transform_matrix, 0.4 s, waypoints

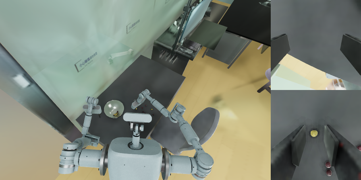R 608 10 45, 15 12 -98, 69 -73 1, 30. L 443 415 110, -4 0 -100, 1 -100 0, 88. Camera -125 16 1444, 56 1 -83, 6 -100 3
right matrix: 0.713 0.685 0.147 0.608 0.674 -0.728 0.124 0.010 0.192 0.010 -0.981 0.045; gripper: 0.030
left matrix: 0.999 0.012 -0.038 0.443 0.012 -1.000 -0.002 0.415 -0.038 0.002 -0.999 0.110; gripper: 0.088

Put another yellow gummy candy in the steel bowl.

right matrix: 0.708 0.690 0.152 0.606 0.678 -0.724 0.127 0.013 0.197 0.013 -0.980 0.021
left matrix: 0.999 0.011 -0.038 0.443 0.011 -1.000 -0.003 0.415 -0.038 0.002 -0.999 0.110; gripper: 0.087
